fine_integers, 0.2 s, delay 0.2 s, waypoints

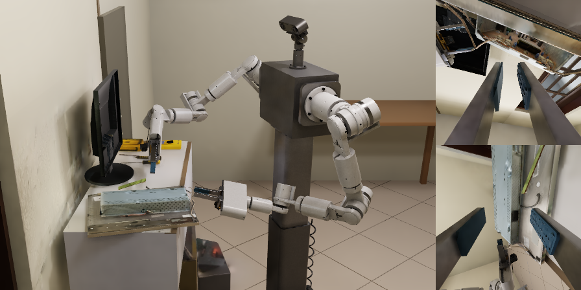R 565 -64 104, 27 86 -43, -3 -44 -90, 56. L 439 117 52, 93 -27 25, 34 89 -30, 17. Base. Camera 903 1736 849, -30 -89 -34, -95 32 0
56468,-6417,10419,-20118,2010,-2621,5618,43901,11661,5167,-248,13377,-5066,1696,0,0,0

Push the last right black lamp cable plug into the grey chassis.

56261,-6835,10631,-20118,2010,-2621,5603,43917,11657,5201,-300,13287,-5117,1784,2,3,-3
